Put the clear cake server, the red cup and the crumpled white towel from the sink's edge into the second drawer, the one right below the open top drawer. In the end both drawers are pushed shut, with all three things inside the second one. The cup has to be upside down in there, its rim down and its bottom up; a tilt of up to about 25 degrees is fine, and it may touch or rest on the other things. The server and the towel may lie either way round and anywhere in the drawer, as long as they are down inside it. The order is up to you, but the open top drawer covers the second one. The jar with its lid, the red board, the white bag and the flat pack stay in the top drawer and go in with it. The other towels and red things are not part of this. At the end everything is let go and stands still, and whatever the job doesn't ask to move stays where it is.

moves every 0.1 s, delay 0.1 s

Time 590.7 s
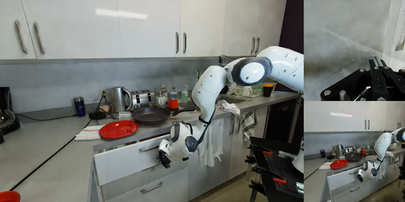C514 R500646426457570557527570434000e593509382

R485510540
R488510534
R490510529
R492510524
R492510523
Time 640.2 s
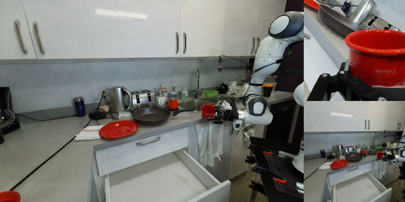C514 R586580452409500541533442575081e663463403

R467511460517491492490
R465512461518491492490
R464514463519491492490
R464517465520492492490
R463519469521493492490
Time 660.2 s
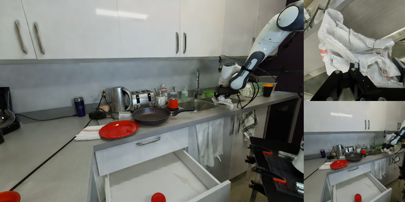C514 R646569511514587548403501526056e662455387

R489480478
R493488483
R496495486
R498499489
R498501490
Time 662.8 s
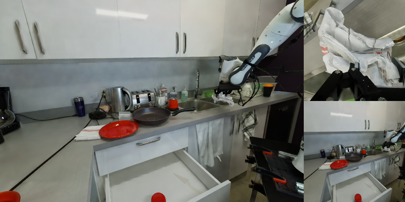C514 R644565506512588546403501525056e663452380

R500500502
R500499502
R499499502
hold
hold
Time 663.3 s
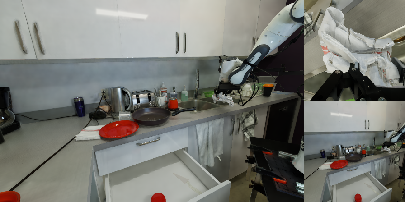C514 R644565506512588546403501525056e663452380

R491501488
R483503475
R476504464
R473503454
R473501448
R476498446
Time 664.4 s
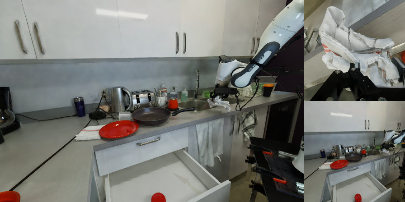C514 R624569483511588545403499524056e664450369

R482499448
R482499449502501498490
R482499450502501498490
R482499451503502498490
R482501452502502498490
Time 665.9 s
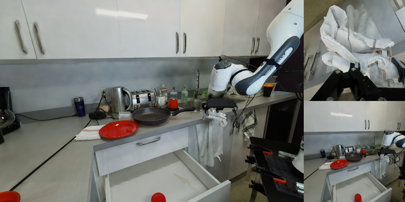C514 R590578437511588546403499524056e660450358

R469524474499504499490
R467526477500503499490
R466528479500503499490
R466529482
R466531484501502498490
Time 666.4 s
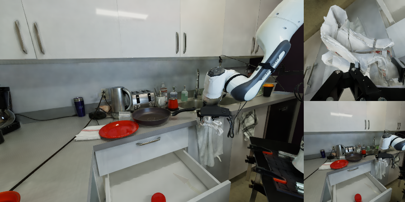C514 R577587427511589543404499526055e651452366

R465532487501502498490
R465533488501502498490
R464534489501503499490
R463535490
R463535490501502499490
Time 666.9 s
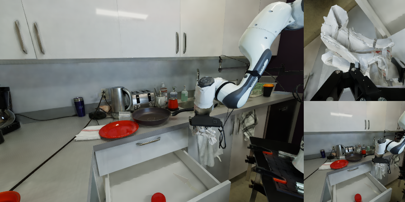C514 R566597422512590542404500528055e640457376

R463535491501502499490
R462535491
R463535492501502500490
R463535492
R463535493501502500490
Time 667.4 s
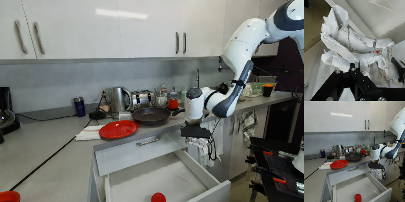C514 R553610416513591539405500530055e626466384

R463534493
R462534493
R462534493502502500490
R462534493502502500490
R464536494502502500490
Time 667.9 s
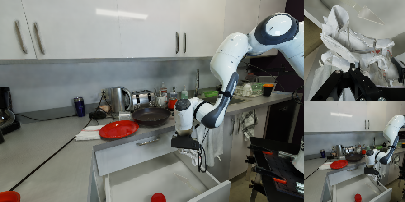C514 R540622411513592537405501531055e614478388

R465537495502502500490
R466538495502502500490
R469540496503502500490
R471542496503502500490
R473543497502502500490e474547500
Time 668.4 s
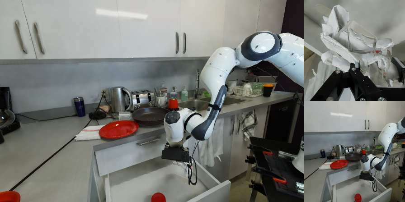C514 R528638407514592537405501532055e602493388

R475545499502502500490e476548500
R477546501
R479547503503502501490
R481548504503501501490
R482548504503501501490
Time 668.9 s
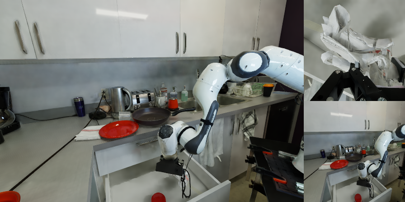C514 R523653406515592535406502533055e595508388

R482548504503500501490
R482547505503500501490
R483544505503500501490
R484539505503500501490
R485533505503499501490
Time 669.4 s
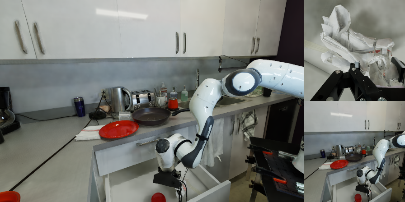C514 R519671406515592535406502535055e591525386

R488521506503499501490
R492517507503499501490
R495514507503499500490
R495512506503498500490
R495509505503498500490
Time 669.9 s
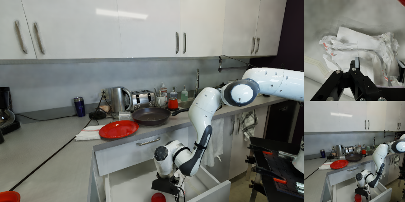C514 R517678406515592536406501535055e590533385

R496510503
R497512502
R497514501
R497516499
R498517498
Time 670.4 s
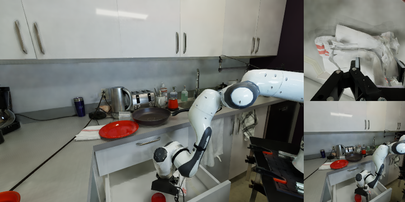C514 R517679408515591538406502534054e590536385

R498516496
R498513495500500501460
R499511494500500501540
R499511494500500502540
R499511494500500502540
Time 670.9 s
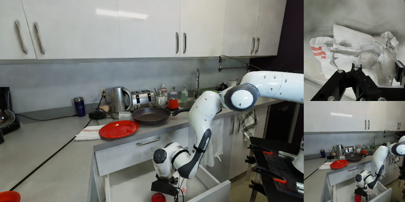C514 R516680409515591539406501534058e590538384

R500510494500500501532
R501507495500500501522
R501504497500501501513
R501501498
hold
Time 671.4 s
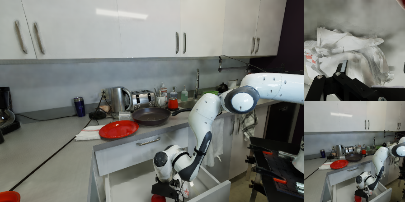C514 R516683407514591539406500533090e590540383

hold
hold
hold
hold
hold
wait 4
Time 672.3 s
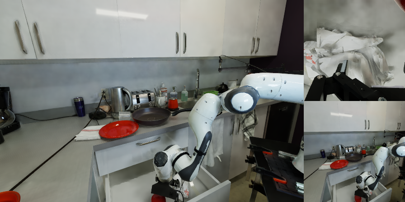C514 R516683407514591539406500534090e590540384

hold
hold
hold
hold
hold
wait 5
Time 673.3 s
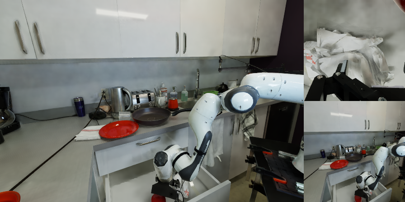C514 R516683407514591538406500534090e590538384

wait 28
R497486495
R495473489
R495461483
R495452478499499500500
R501450473499497499494
R508451471498495498494
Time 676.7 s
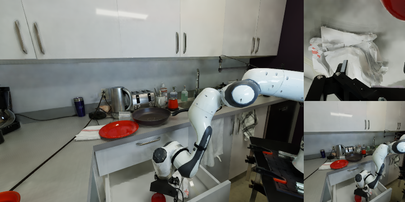C514 R514671401513592538405501532085e590528383

R522454465497491497483
R533456460495487496488
R540461460495484496475
R540466463494482497485e514441497
R538470467493482497486
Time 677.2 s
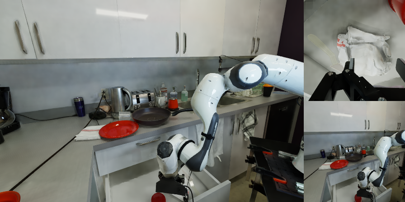C514 R524659389514592536402507521060e592512382

R536473470493482498482
R533474470493482498486
R531474470493482499488
R530474469493482499483
R529474468493481499485
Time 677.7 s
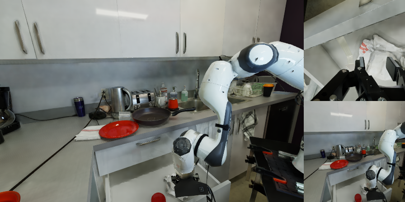C514 R538652378513594532401513502039e596498381

R528475468493481499488
R528481467493481499483
R527487465492481499485
R526492465492481499486
R523505466492482499485
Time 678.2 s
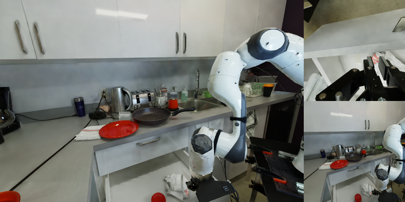C514 R552647365513595528403518482011e600489380

R519515468493483499490
R514523471493484499492e490512493
R504534478494488500500
R495545485495491501500
R489552491496494502500
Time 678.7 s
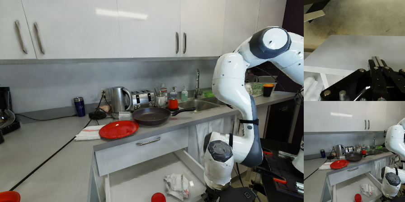C514 R562654357513596525408521466001e599492379

R480548504497496503499
R474541514497498503499
R471529517497498504499
R470519517497498504499
R472512516497497504499
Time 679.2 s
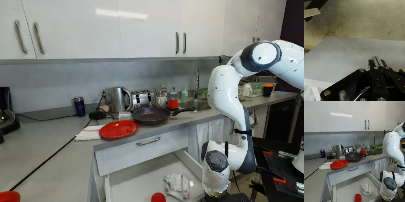C514 R561664363513596525409521466001e595499379

R473509517497497503499
R471508525499496504499
R468508534501496505499
R463508545503496506499
R460508553504496507499
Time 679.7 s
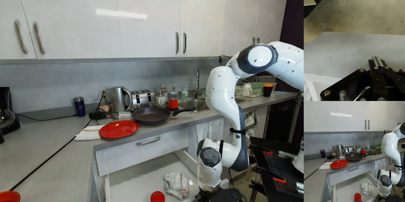C514 R557664370512596525409520465001e596501382

R458508557504496507499
R458507558505496507499
R458507557505496507499e496516507
R459507556505495507499e496516505
R459506554505495507499
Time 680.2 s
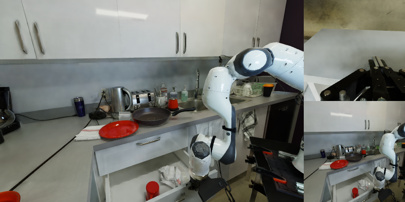C514 R550664388507595531408518466001e596502385

R460506553506494507499
R460506553506494507499
R460506552506494507499
R460505553506495507499
R459505554506495507499
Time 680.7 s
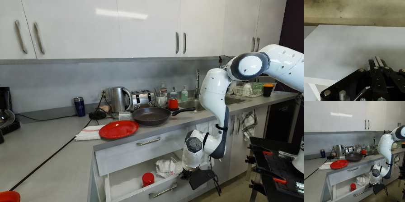C514 R542665407502592538407516466001e596505388

R459505554506494506499
R458504555506494506499
R458504556506494507499
R458504556506494507499
R458504556506494507499
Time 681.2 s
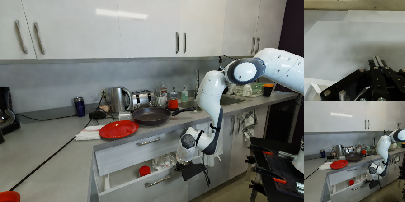C514 R536665422498590544407514467001e596510390

R458504556506494506499
R460504552505494506499
R464504542504494505499
R467504536503494504499
R469505531502494504499
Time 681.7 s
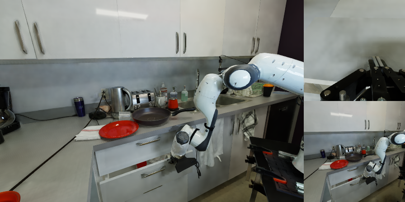C514 R529665437495587549407513467001e596515394

R471505526502494503499
R473505523501494503499
R474505520501495503499
R476505516500495503499
R476505514500496503499
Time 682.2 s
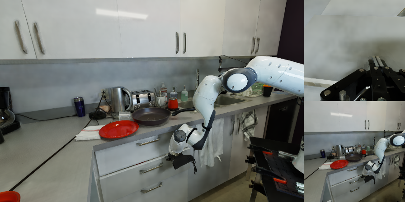C514 R526665444493586550407513466001e597518397

R477505513499496502499
R477505513499496502499
R477505513499496502499
R478505511499496502499
R480505508499497503499
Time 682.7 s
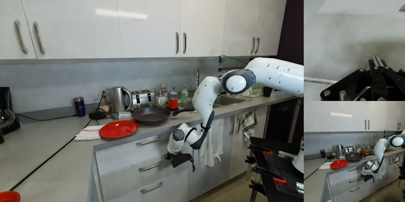C514 R525665448493586550407513465001e597520398

R481505506499497503499
R482505504499497502499
R482505503499497502499
R482505503499497502499
R484504503499497502499
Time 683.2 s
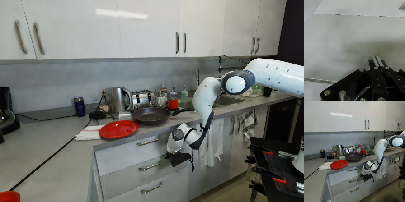C514 R523665448492586550408513464001e597521398

R487502504500498502499
R491500505
R493497506
R494496506
R494495506
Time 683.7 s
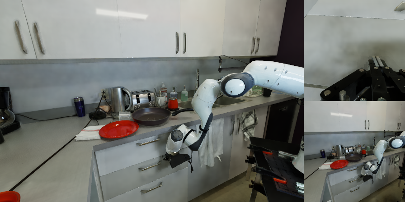C514 R521667447491587549408512463001e597523398

R494495506
R494495506
R494495506
R494495506
R494495506
R494495506
R500493492501500501514
R506491479501500501510
R511489468501500501508
R514489468
R520485467501500500540
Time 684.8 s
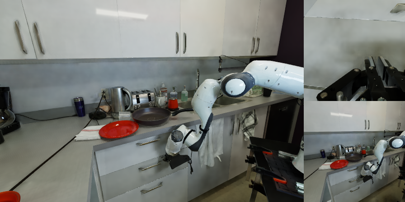C514 R520667443490587549408510462011e596522397

R524481471501500500540
R526479474501500500540
R526479477501500499538
R524481479501500499529
R523483481501500499540
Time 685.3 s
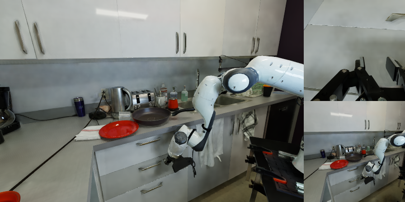C514 R523664436489587549408510462050e595517394

R521484483501501500539
R521485484501501500530
R520485484501501500520
R520485484501500499511
R519486486
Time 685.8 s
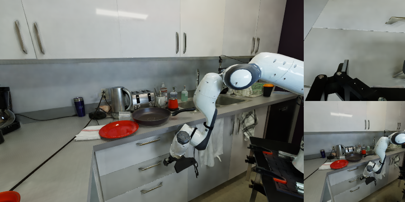C514 R526662433489587548408510462090e595513392

R517487488
R516489491
R515490492
R514491492
R514491492
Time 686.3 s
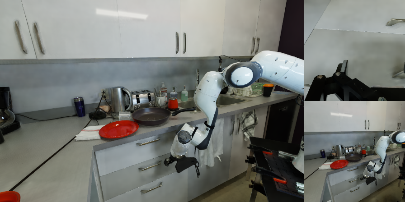C514 R527661432489587549408510462090e596511391

R513492492
R512495493
R511499495
R508502498
R504503500
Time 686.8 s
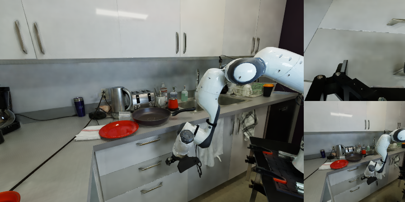C514 R530658430490586549408511462090e596507389

R500503501
R498502501
R497502501
R497502501
R497502501
R497502501
R497502501
R497502501
R498503501
R499503500
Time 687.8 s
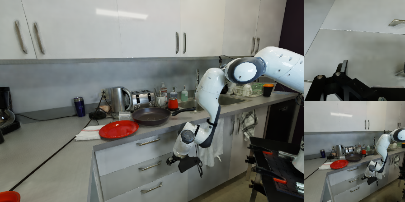C514 R530658430490586550408511462090e596507389

R499503500
R500503500
R500503500
hold
hold
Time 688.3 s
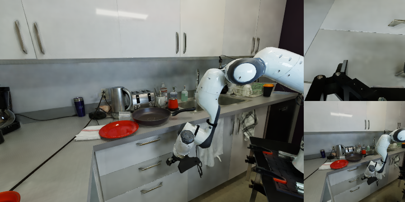C514 R530659430490586550408511462090e596508389

hold
hold
hold
hold
hold
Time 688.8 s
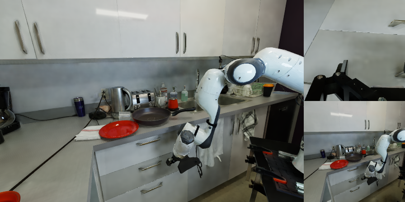C514 R530659430490586549408511462090e596508390

hold
hold
hold
hold
hold
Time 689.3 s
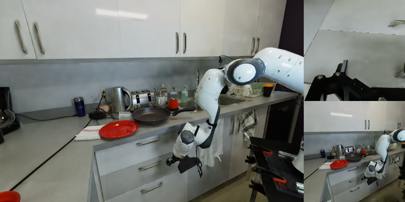C514 R530659430490586549408511462090e596508390

hold
hold
hold
hold
hold
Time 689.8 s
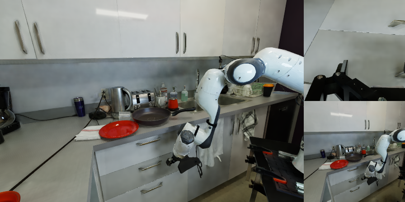C514 R530659430490586549408511462090e596508390

done
